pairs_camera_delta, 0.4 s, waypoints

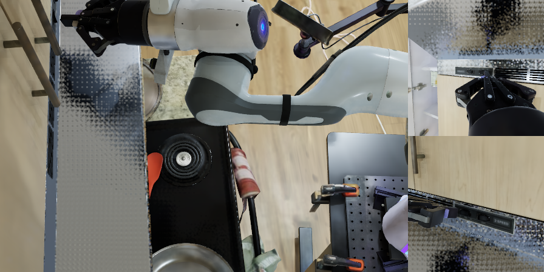R -235 -201 1009, -94 -9 34, -23 89 -39, 0. Camera 1781, 0 -40 -92

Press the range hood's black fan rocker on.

position x=-2 y=+0 z=-1 rotation rx=+0.1 ry=+0.0 rz=-0.1 grip=-1
